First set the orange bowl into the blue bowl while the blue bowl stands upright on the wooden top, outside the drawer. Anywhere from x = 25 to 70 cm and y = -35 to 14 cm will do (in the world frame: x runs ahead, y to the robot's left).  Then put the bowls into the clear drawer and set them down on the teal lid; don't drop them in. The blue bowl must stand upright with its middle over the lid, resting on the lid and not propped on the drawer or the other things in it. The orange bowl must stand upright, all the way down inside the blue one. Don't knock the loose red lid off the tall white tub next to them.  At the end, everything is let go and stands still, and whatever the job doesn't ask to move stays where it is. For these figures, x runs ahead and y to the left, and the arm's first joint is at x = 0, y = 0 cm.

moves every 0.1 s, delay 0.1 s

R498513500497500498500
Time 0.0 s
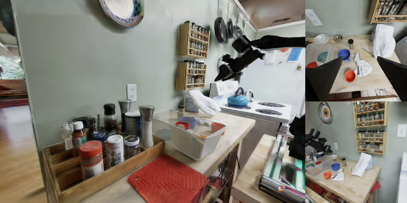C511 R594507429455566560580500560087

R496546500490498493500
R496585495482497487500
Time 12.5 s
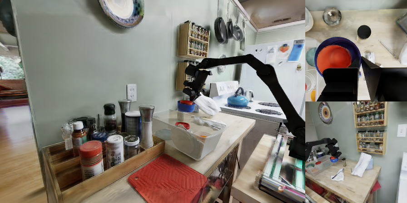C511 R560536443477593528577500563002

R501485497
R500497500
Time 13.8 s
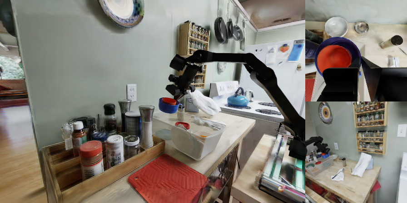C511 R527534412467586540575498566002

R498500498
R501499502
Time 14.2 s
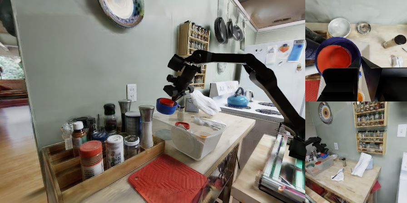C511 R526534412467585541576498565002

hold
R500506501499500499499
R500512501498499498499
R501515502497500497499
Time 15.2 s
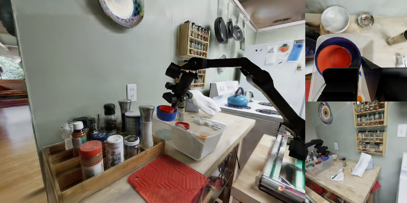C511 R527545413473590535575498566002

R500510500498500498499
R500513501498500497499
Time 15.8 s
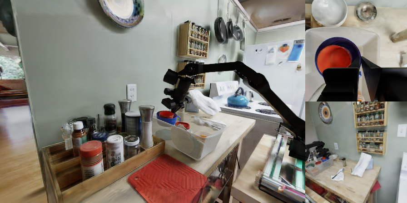C511 R527552413477592531576496565002

R499516501498500497499
R499516501498501497499
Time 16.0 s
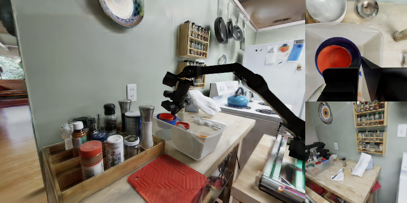C511 R526555414479593530576496565002

R500511500
R500510500500500498499
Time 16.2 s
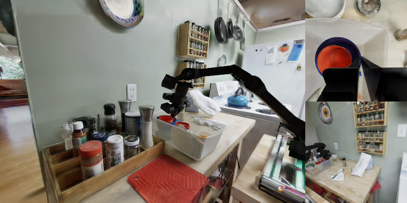C511 R527558414481594529576495565002

R500511501500501498499
R500512500500501497499
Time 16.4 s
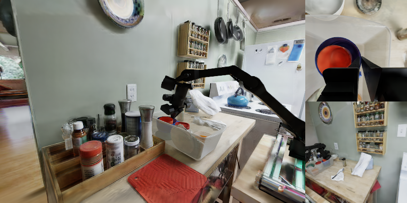C511 R526559414482594530576494565002

R501511500501501497499
R500509500
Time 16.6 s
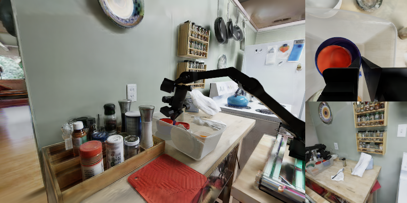C511 R527562414484594530576492564002

R500509500500501498499
R500508500500501498499
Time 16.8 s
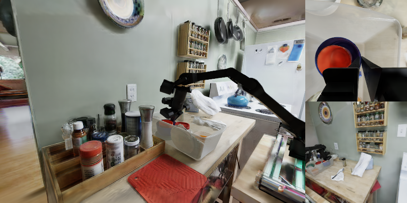C511 R526563414485594530576491564002

R500506501
R501506500
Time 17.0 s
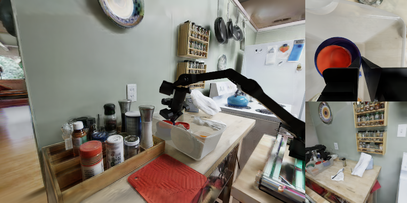C511 R526564414486594531577491563002

R501507500
R501506500500500499514
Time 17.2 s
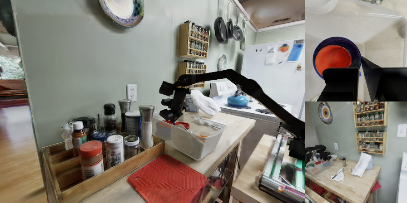C511 R527565414486594531577491563002

R501503500500500499512
R500502500500500499510
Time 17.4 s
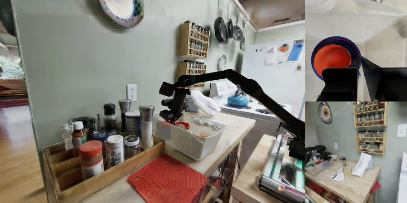C511 R527565414487594531577490563018

hold
hold
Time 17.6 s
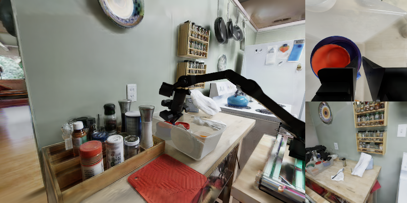C511 R526565414487594531577490563013

hold
hold
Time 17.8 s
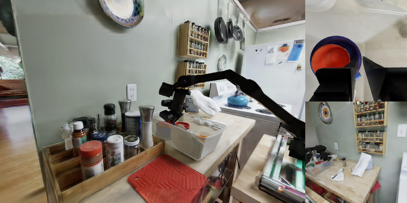C511 R527566414487594531577490563013

hold
R501494500500500501500
R501488498499499502500
R501485498499499503500
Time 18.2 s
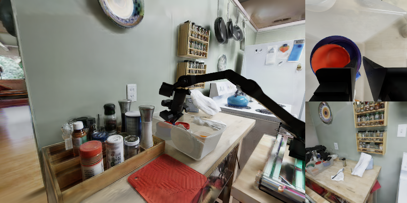C511 R527564414486594531577490563013

R500487499
R500494500
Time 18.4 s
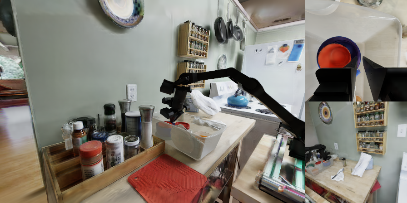C511 R527561413484594530577493564013

R499497501
hold
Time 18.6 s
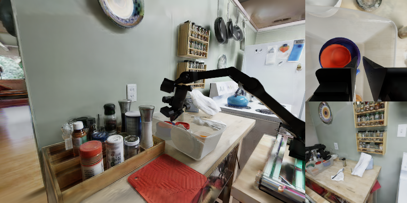C511 R527561413484594530577493564013

hold
hold
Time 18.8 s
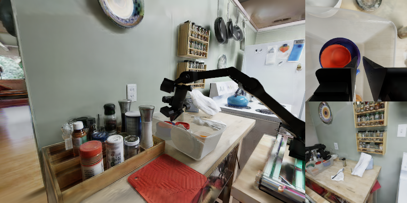C511 R527561413484594530577493564013

hold
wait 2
R501494498500500501527
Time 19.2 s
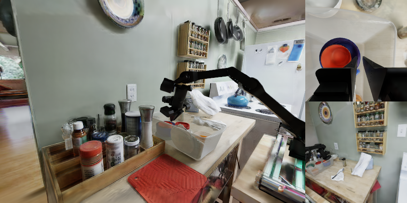C511 R527561413484594530577493564013

R501489497500499502527
R501486497500499502514
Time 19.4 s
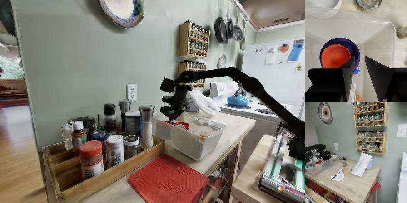C511 R527559413483594530577493564044

R501485497500499502500
R501485497499499502500
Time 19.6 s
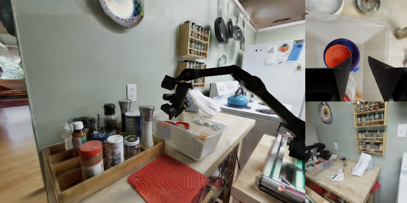C511 R527556413482594530576494564040

R502484497499499503500
R502485497
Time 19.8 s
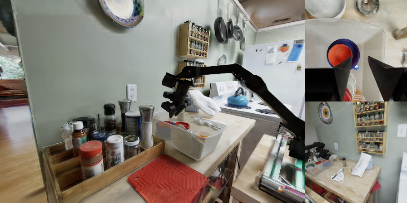C511 R527553412480594529576496565040

R502485496500499502500
R500489498
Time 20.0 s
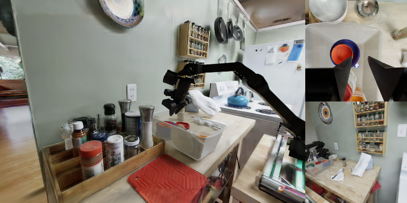C511 R528550411479593529576497565040

R501490498500500502531
R502488498501500502531
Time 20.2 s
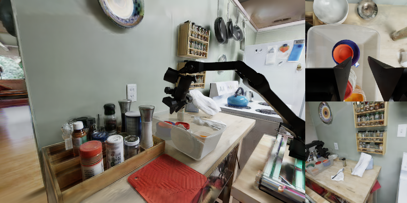C511 R528548411477593529576498565053

R501488497502500502517
R500493498
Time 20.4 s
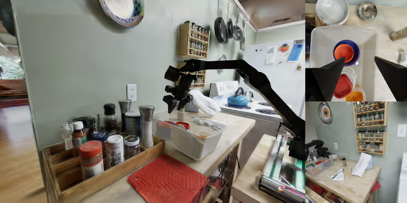C511 R528545410476592530575498566071

hold
hold
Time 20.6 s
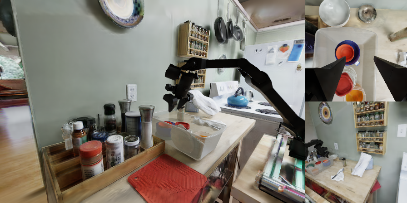C511 R528545410476592531575498566070

hold
hold
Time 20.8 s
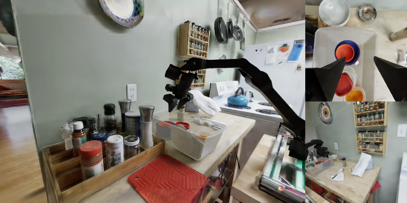C511 R528545410476592531575498566070

hold
hold
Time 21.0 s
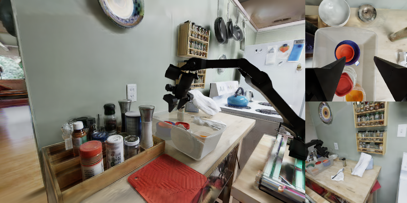C511 R528545410476592531575498566070

hold
hold
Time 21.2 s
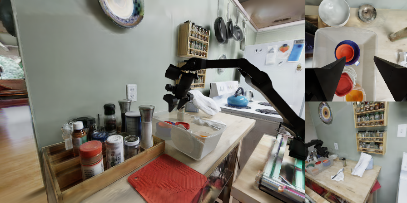C511 R528545410476592531575498566070

hold
hold
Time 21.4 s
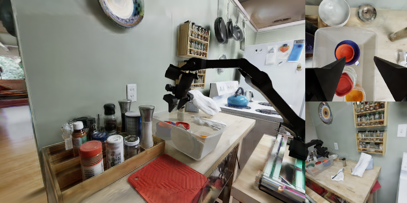C511 R528545410476592531575498566070

hold
hold
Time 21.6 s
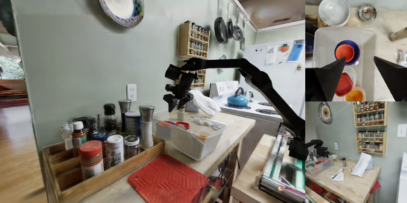C511 R528545410476592531575498566070

hold
hold
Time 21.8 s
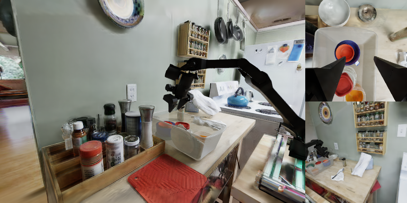C511 R528545410476592531575498566070

done
